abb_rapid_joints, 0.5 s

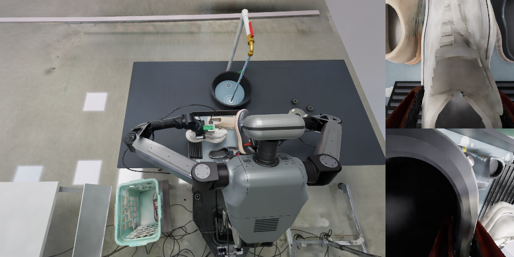R joints 14 136 -23 -41 -69 -79, 206 -60 154, 2 57 -82, -21 81 55, 10. L joints -27 118 -37 15 64 13, 288 195 159, 4 -40 -92, -100 6 -8, 60. Camera -67 288 1166, 36 -2 -93, -6 -100 0
T_ROB_R: MoveAbsJ [14.2,136.0,-23.3,-40.9,-69.4,-79.0], vmax, fine, tool0;
T_ROB_R: g_MoveTo 10.0;
T_ROB_L: MoveAbsJ [-27.3,117.9,-37.0,14.8,63.8,13.1], vmax, fine, tool0;
T_ROB_L: g_MoveTo 59.6;

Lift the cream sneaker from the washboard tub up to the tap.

T_ROB_R: g_MoveTo 0.0;
T_ROB_L: MoveAbsJ [-31.0,114.2,-37.6,12.5,60.7,17.4], vmax, fine, tool0;
T_ROB_L: g_MoveTo 20.9;
